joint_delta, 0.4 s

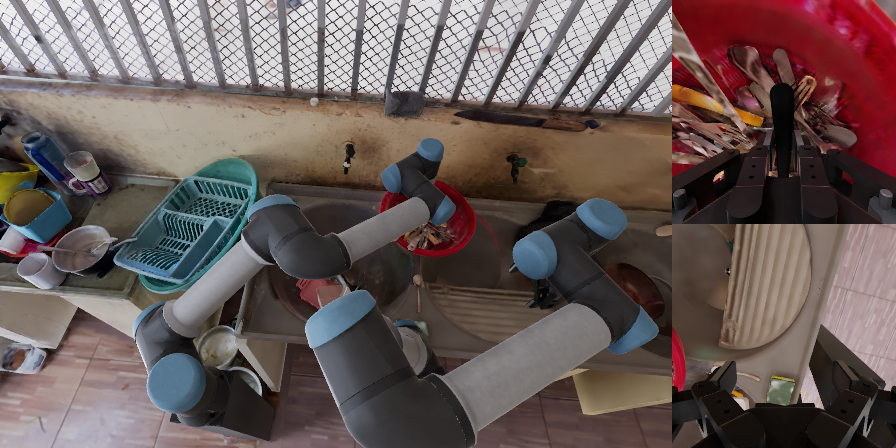R joints -239 -116 116 -88 -90 17, 267 -494 294, -2 3 -100, -97 -23 2, 85. L joints -231 -29 36 -99 -92 -144, 643 -296 87, 1 -5 -100, 100 5 1, 16. Camera -118 -49 1072, 56 2 -83, 8 -100 2

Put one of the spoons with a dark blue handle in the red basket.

L501503499501498500510
